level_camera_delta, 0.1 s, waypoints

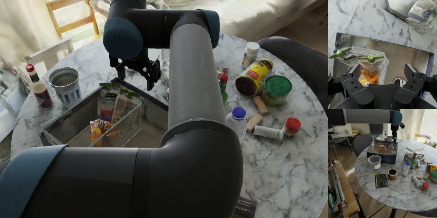R -79 603 620, -1 100 1, 90 1 -44, 80. Camera 806, 0 76 65, 100 0 0

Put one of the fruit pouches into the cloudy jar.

R476512518499494499499
